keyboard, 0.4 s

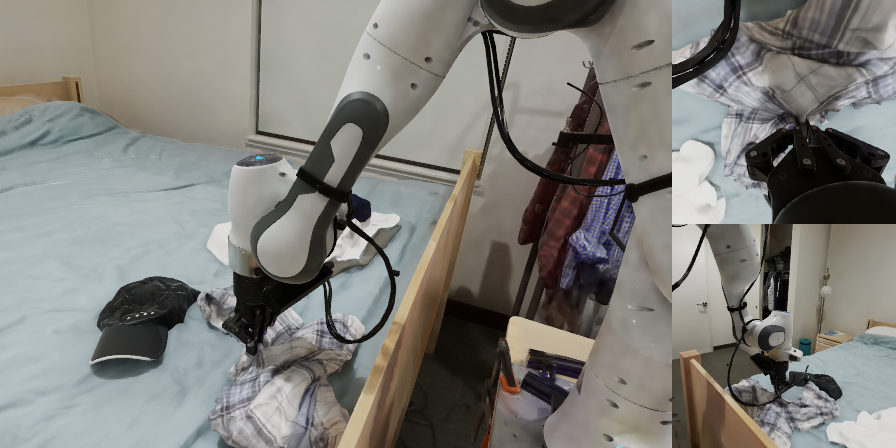R -99 533 615, -1 100 1, -56 0 -83, 10. Camera 581, 4 42 91, 100 -9 0

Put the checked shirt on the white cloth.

> a1 r74 x10
